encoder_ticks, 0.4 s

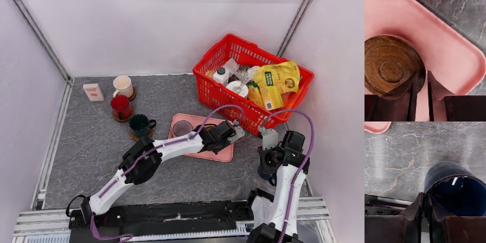R joints -29 46 41 -63 -17 -35, 145 -349 124, 43 8 -90, 18 -98 -1, 6. L joints -63 140 114 -28 -7 7, 286 -205 35, 38 -47 -80, -89 -42 -18, 12. Camera -138 -13 967, 51 -3 -86, -5 -100 1
1720,2573,2512,1329,1858,1644,6,1334,3645,3343,1727,1973,2131,12

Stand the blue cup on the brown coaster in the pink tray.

1720,2573,2512,1329,1858,1644,0,1335,3645,3320,1758,1975,2131,29
